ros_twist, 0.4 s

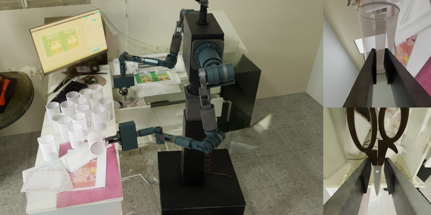R 512 -424 -54, 0 0 -100, -98 -18 0, 21. L 565 304 107, 96 28 -1, -7 18 -98, 11. Base. Camera 360 1636 1222, -5 -82 -56, -100 6 0

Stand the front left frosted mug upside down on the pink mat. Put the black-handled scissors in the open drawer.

right_twist: {linear: {x: -0.004, y: -0.004, z: -0.056}, angular: {x: -0.01, y: 0.00, z: 0.00}}
right_gripper: {position: 0.000}
left_twist: {linear: {x: -0.003, y: 0.059, z: -0.002}, angular: {x: 0.51, y: 0.19, z: 0.06}}
left_gripper: {position: 0.000}
cmd_vel: {linear: {x: 0.000, y: 0.000}, angular: {z: 0.000}}
